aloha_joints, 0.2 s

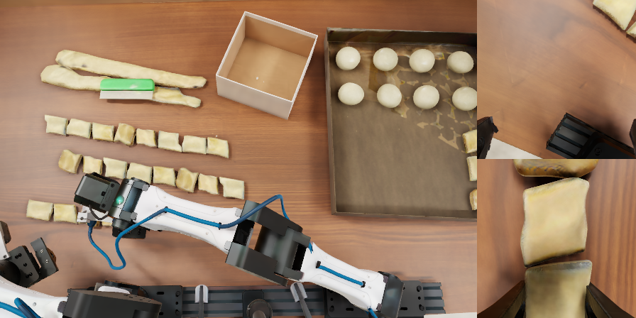R joints 70 145 123 -53 -3 -16, 180 268 17, 2 25 -97, 100 -8 0, 39. L joints 77 66 49 -66 8 46, 67 433 128, 17 8 -98, 50 -87 1, 94. Camera 38 27 919, 29 0 -96, -2 -100 -1
[1.340, 1.150, 0.857, -1.147, 0.138, 0.809, 1.00, 1.228, 2.534, 2.143, -0.922, -0.058, -0.274, 0.41]

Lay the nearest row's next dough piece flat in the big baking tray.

[1.340, 1.150, 0.857, -1.147, 0.138, 0.809, 1.00, 1.226, 2.507, 2.153, -0.955, -0.058, -0.275, 0.40]
